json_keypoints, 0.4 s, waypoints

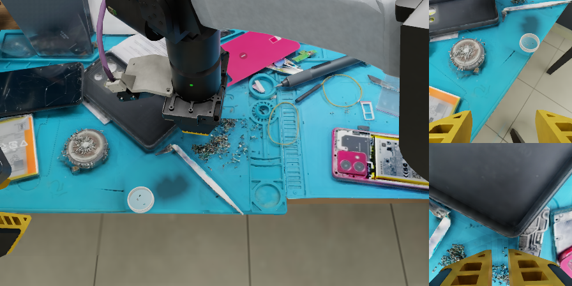R 292 38 24, -1 0 -100, 98 -17 -1, 8. L 150 238 94, 41 -58 -71, -82 -58 -1, 46. Camera -9 19 537, 46 0 -89, -1 -100 0
{"right": {"points": [293.0, 38.7, 144.1, 277.6, 40.6, 24.3, 305.6, 35.7, 24.0]}, "left": {"points": [100.0, 307.2, 178.8, 122.4, 219.1, 93.7, 176.6, 257.3, 94.3]}}

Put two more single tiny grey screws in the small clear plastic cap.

{"right": {"points": [295.4, 36.2, 138.5, 280.7, 37.2, 18.6, 308.3, 32.3, 18.5]}, "left": {"points": [100.1, 307.2, 178.9, 122.7, 219.1, 93.9, 176.7, 257.3, 94.5]}}
